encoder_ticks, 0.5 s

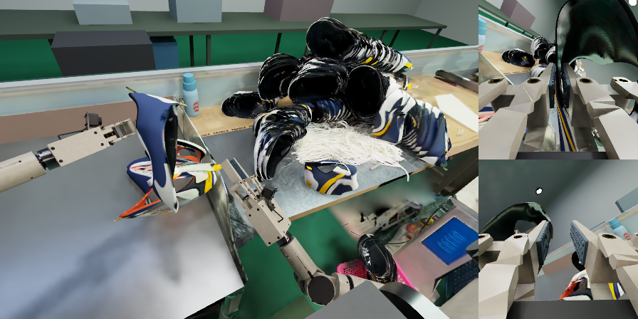R joints 110 -82 38 93 -113 -40 -30, 486 -196 264, 88 27 39, 45 -73 -51, 25. L joints -139 -105 130 -86 -47 38 -12, 623 -50 328, 38 -93 -2, -73 -31 61, 7. Base. Head -26 45. Camera 164 -25 632, 63 -37 -69, -43 -90 9
3300,1111,2475,3109,766,1594,1706,25,464,851,3524,1074,1511,2482,1909,7,0,0,2048,1755,2555

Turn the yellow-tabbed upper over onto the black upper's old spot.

3315,1106,2509,3157,1035,1499,2025,26,464,851,3524,1074,1511,2482,1909,0,0,0,2048,1756,2555
